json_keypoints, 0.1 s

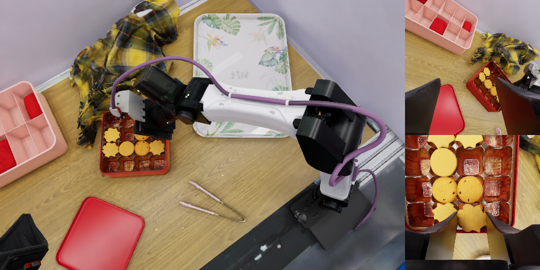R 414 -22 81, 34 56 -76, 85 -53 0, 42. L 306 280 290, 96 3 -27, 17 -85 50, 84. Camera 150 -5 752, 24 -16 -96, -58 -82 -1
{"right": {"points": [373.2, -88.8, 171.8, 388.0, -5.7, 81.1, 440.6, -38.3, 80.9]}, "left": {"points": [190.2, 276.4, 322.1, 314.4, 235.7, 315.5, 297.0, 324.6, 263.8]}}

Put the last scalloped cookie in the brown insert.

{"right": {"points": [372.9, -88.3, 172.6, 391.9, -7.8, 82.0, 435.6, -34.7, 81.8]}, "left": {"points": [190.2, 276.5, 322.1, 314.4, 235.8, 315.7, 297.0, 324.8, 264.0]}}
